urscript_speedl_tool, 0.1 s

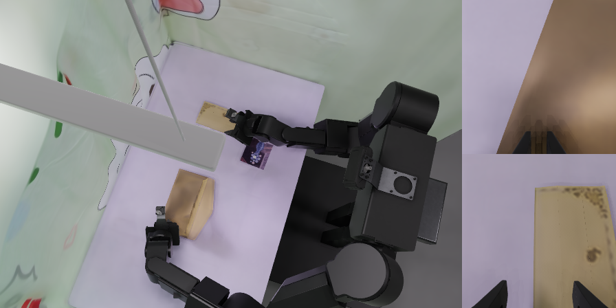R 0 1266 425, -68 69 25, 36 1 93, 43. L -212 1310 107, -2 84 55, 100 1 3, 10. Camera 1334, 0 97 25, 100 0 0

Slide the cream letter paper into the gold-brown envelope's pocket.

speedl(in_tool([0.004, 0.001, 0.100, 0.00, 0.00, 0.00]), a=5) # right
rq_move(144) # right
speedl(in_tool([0.000, 0.000, 0.000, 0.00, 0.00, 0.00]), a=5) # left
rq_move(231) # left
